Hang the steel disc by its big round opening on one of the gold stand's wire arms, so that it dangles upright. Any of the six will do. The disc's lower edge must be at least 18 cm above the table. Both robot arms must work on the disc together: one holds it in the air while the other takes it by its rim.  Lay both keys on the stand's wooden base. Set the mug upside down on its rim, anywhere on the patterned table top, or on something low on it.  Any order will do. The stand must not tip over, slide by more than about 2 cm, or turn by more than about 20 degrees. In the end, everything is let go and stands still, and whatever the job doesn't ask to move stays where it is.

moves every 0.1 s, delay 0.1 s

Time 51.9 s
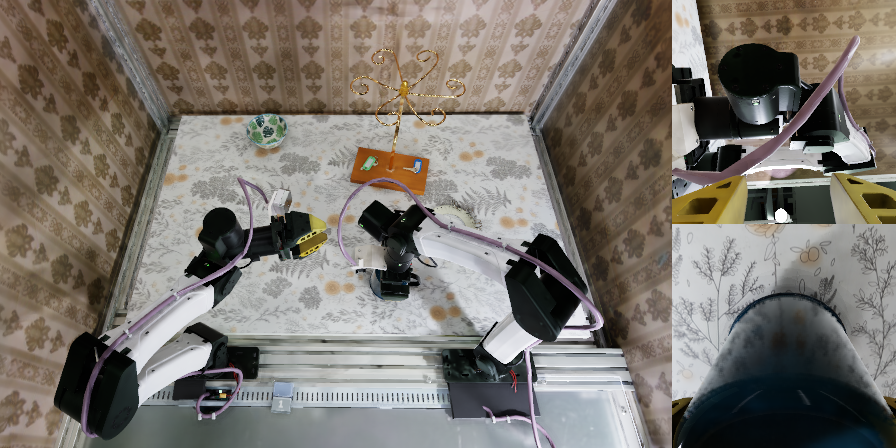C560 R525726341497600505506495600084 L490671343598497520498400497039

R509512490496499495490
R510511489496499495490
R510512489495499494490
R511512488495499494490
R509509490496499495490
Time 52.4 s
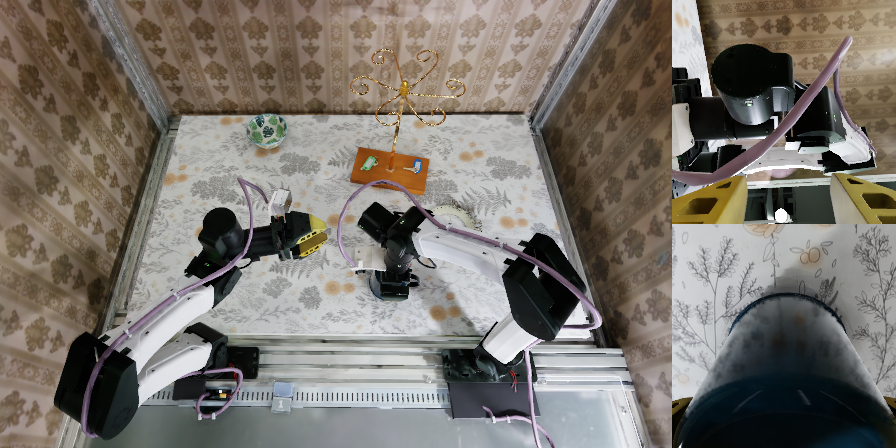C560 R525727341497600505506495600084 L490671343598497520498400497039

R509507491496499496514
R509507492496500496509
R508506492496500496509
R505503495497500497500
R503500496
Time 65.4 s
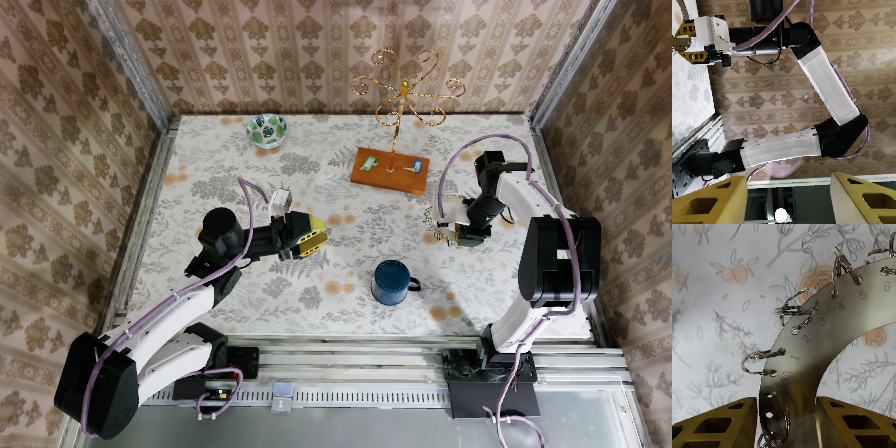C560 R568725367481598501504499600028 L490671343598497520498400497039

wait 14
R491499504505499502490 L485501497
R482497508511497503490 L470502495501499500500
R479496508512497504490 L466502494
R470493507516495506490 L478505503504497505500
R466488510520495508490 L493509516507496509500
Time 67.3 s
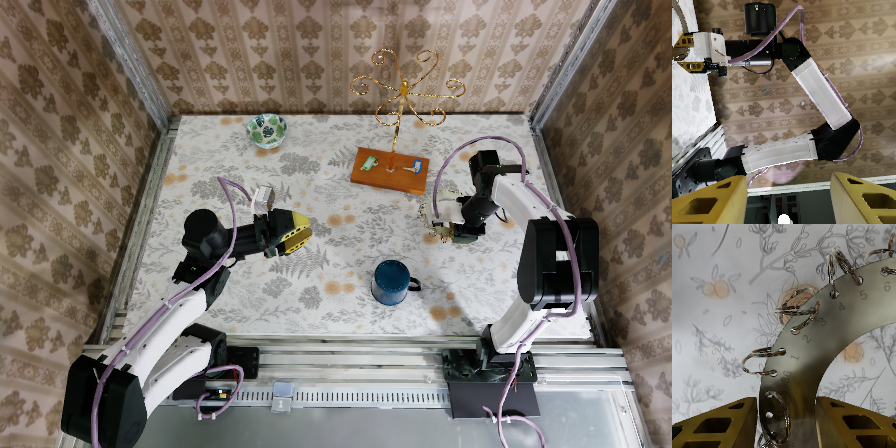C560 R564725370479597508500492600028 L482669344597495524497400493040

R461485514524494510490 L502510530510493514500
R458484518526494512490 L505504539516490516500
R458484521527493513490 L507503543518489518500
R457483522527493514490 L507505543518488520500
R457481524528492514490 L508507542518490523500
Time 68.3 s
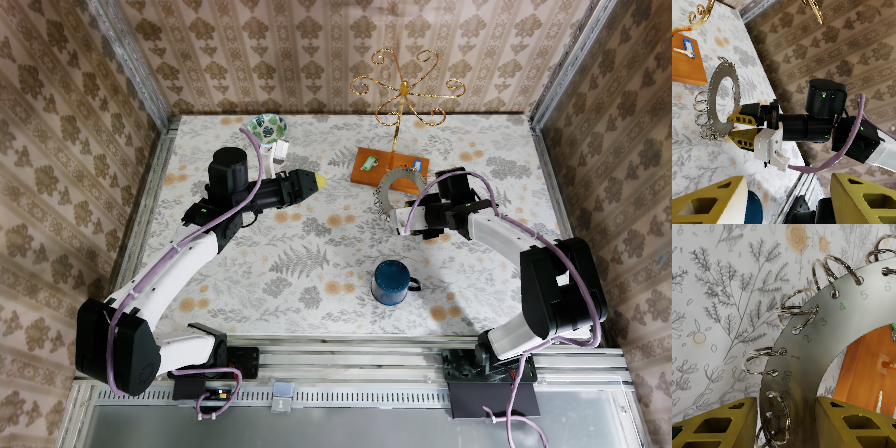C560 R535720380452575546486442580028 L488668371589522540538416461040

R454473524529488518490 L503512533513499529500
R455476523528488518490 L503512532512500529500
R456476521528487517490 L502513530512502529500
R457473520527487517490 L501514527510503528500
R468472515523490514490 L499514518507502522500
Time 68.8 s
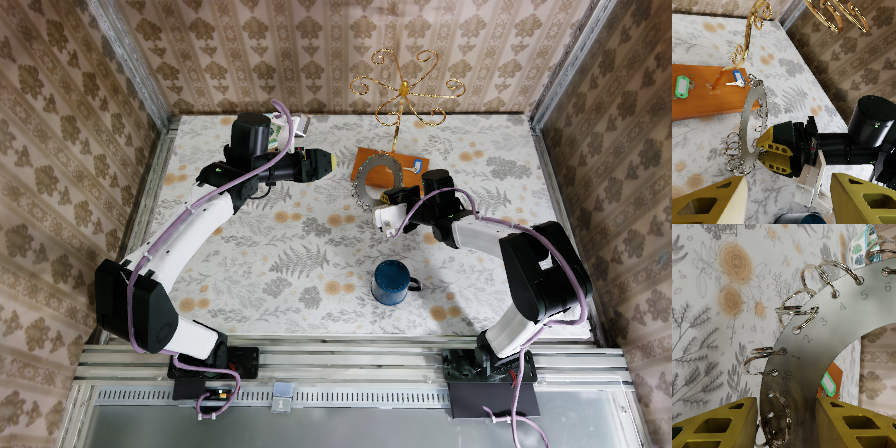C560 R519716389433550555487420558028 L492668386579541546562443446040

R472471512522491513490 L498514514505503520500
R475470511521492513490 L498513512504503518500
R474472510520492512490 L500510514504503517500
R477474508518492511490 L500510512503503515500
R482472507516494509490 L499510507501502512500
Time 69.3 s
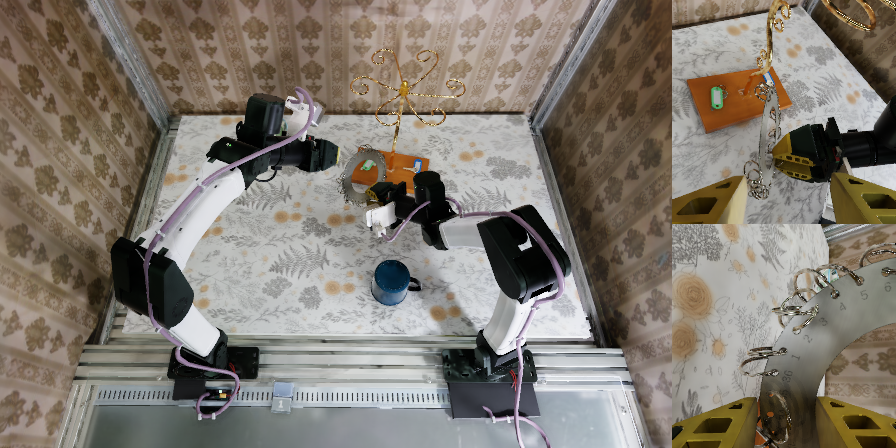C560 R511715391425537554490412546028 L492668391572551546568458440040

R484470508516495509490 L499510505501501510500
R485470509515495509490 L499509505501501509500
R484472508515495508490 L500508506501501509500
R485474507514495508490 L501507508501502509500
R485474506514496508490 L500507508501502508500
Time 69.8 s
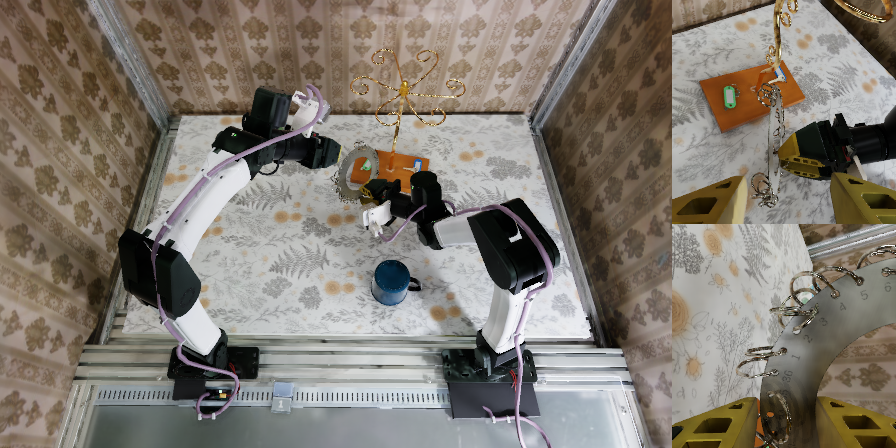C560 R507713393420529553492408538028 L493669394568557546570468436040

R486475506514496507490 L500508506500501508500
R489476505512497507490 L499509503500500506500
R492476504511498506490 L499508502499500505500
R494478503510499505490 L499507501499500503500
R494479503509499505490 L500507502499499503500
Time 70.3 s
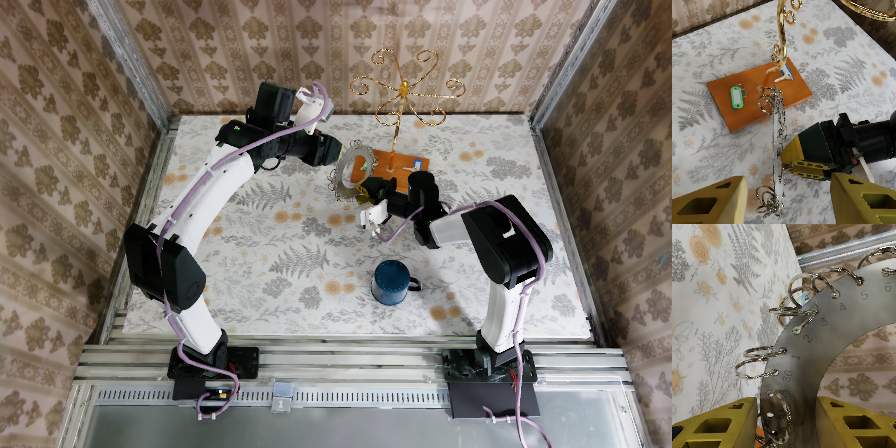C560 R505712394418524552494406534027 L493669395567559545570471434040

R495480503508499505490 L500506502
R495480502508499504490 L500505502
R495482502507499504490 L500503501
R496485502506499503490
R498489502504500503490
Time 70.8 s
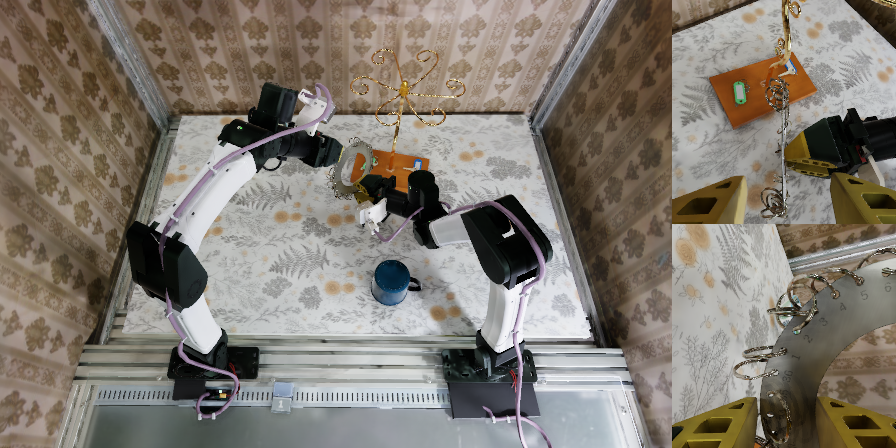C560 R504709394417520552495405530027 L493671395565561545571473435040

R500493501
R501497501
R501500500
R501502500
R501502500
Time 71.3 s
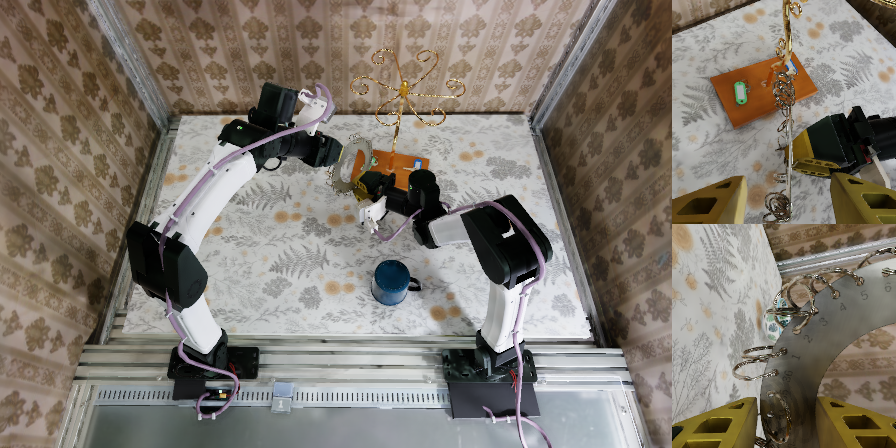C560 R503706395416516552497403526027 L493671395565561545571473435040

R501502500
R501502500
R501502500
R501502500
R501502500
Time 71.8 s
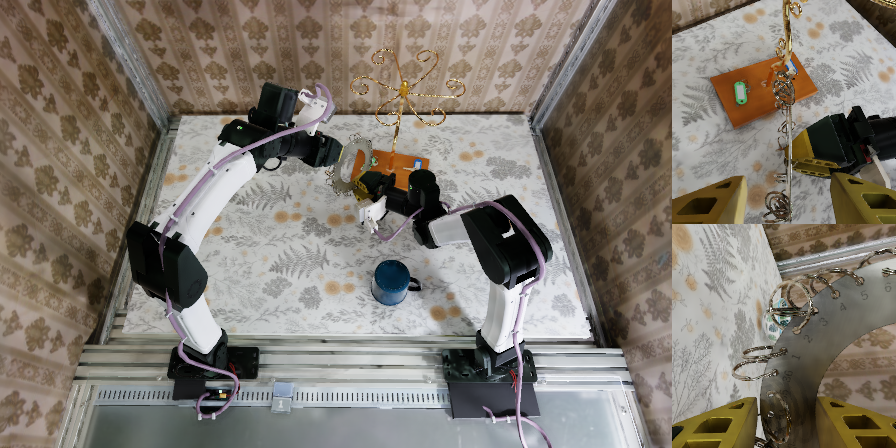C560 R503706395416516552498404527027 L493671395565561545571473435040

R501502500
R501502500
R501502500
R501502500
R501502500
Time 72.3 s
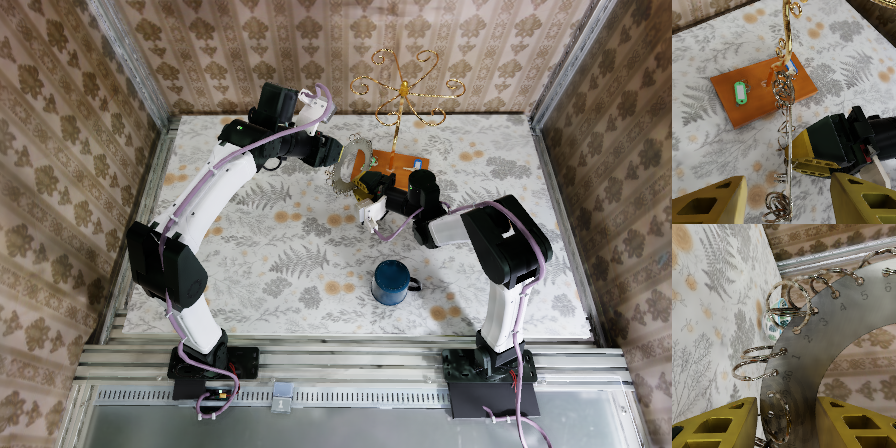C560 R503706395416516552498404527027 L493671395565561545571473435040

R501502500
R501502500
hold
R501502500
R501502500
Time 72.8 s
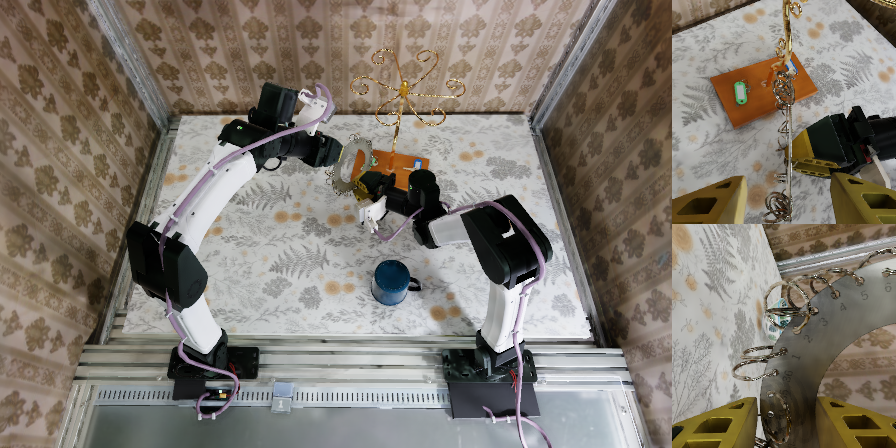C560 R503706395416516552498404527027 L493671395565561545571473435040

R500502499
hold
hold
R501502500
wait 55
L508505503502504502500
L515511506504507505500
L520515509504507505500
L518516511504506504500
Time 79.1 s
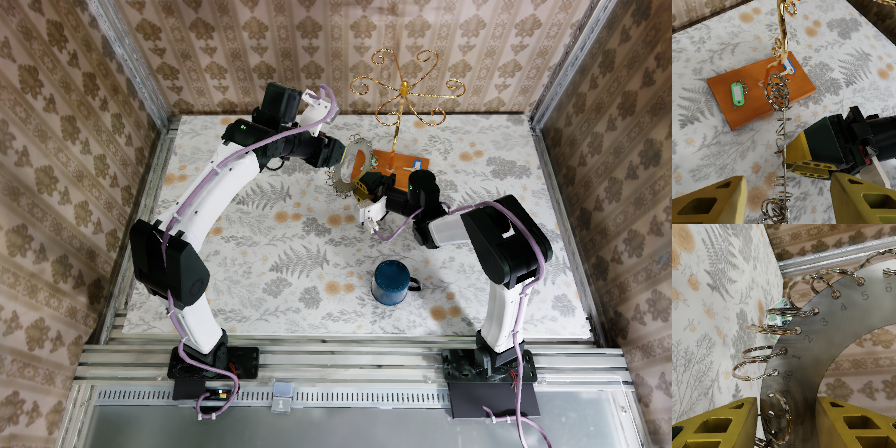C560 R503707395416517552498404527027 L496672395565562543569474433040

L513513512504503503500
L508505512505501502500
L507501512506500501500
L506501512505500501500
L506503513505499501500
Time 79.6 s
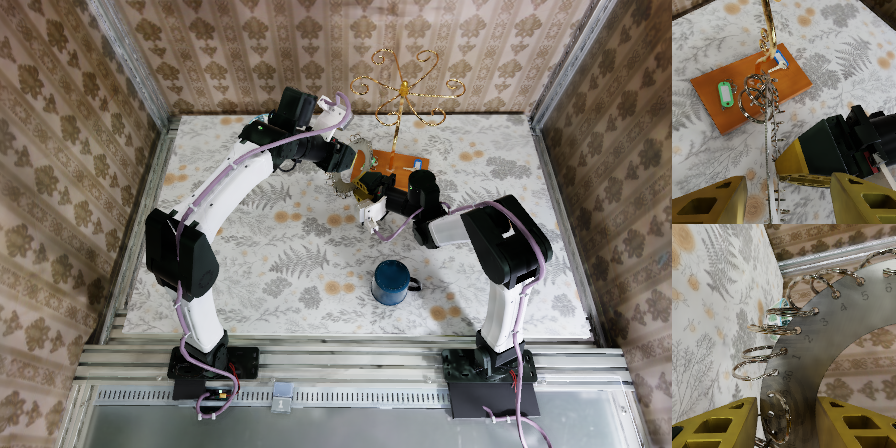C560 R503707395416517552498404527027 L501677397566563540566475429040

L505505513504499501500
L505506513504499502500
L505506512504499501500
L504504511504499501500
L502501510504498501500
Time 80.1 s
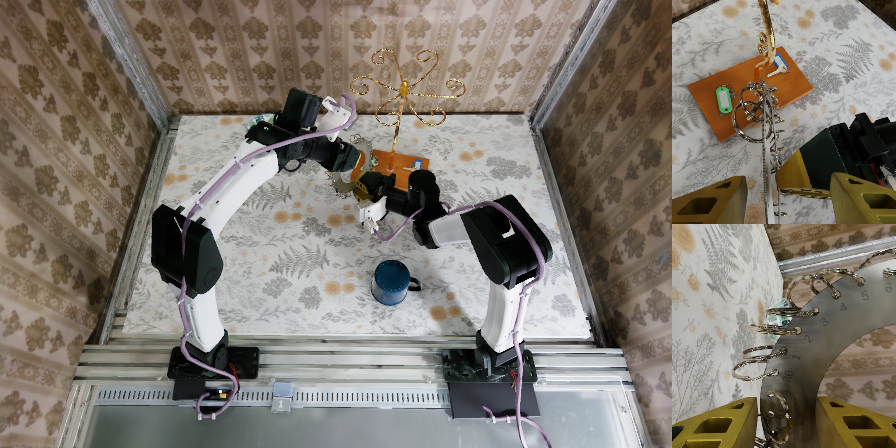C560 R503707395416517552498404527027 L503680398566563540566476429040

L500501509503498502500
L499502508503498502500
L499502508502498502500
L499502507502498502500
L499501506502499501461
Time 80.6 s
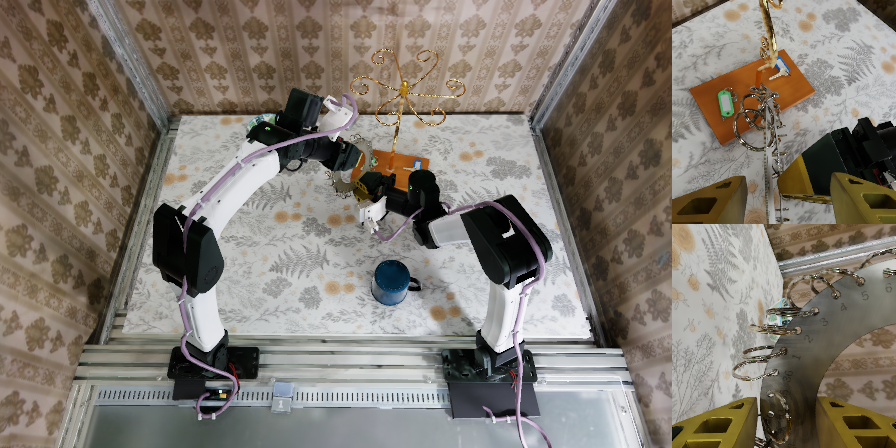C560 R503707395416517552498404527027 L503680399566563541567477429040

L500500504502499501461
L500498503502500500483
L503498499502503500500
L503498499
L503498499
L502498499
L502498499
L502498499
L502498499
L502498499
L502498499
L502499499
L502499499
L502499499
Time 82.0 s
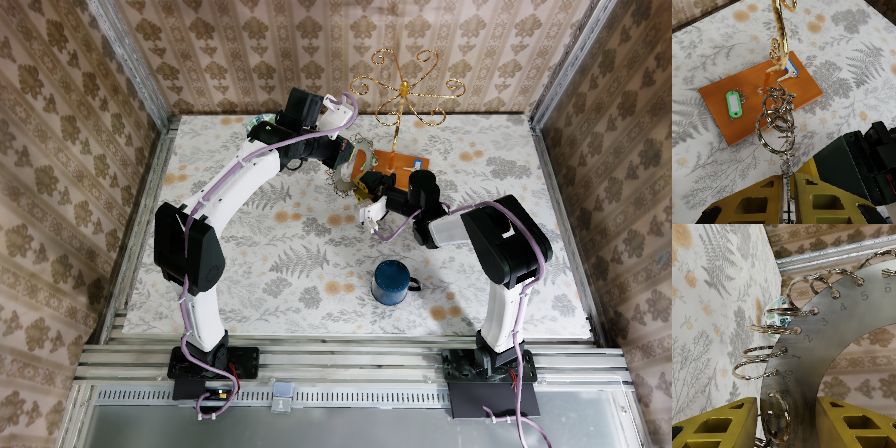C560 R504706395417516553498403526027 L503680401564563543568478431002

hold
hold
hold
hold
hold
hold
